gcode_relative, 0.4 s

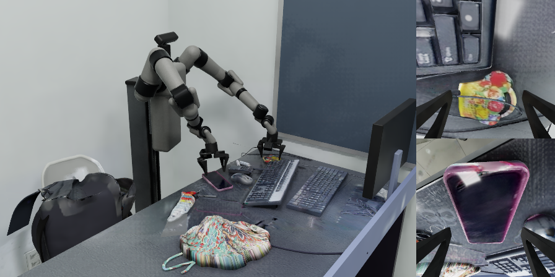R 270 -88 48, 25 -24 -94, 69 72 0, 89. L 466 221 30, -2 1 -100, -100 -2 2, 89. Camera 833 -1713 839, -32 88 -34, 94 35 0

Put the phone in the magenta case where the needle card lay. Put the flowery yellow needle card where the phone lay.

T1 G91 G1 X-2.5 Y2.6 Z-18.1
T2 G91 G1 X1.1 Y-0.3 Z-15.9
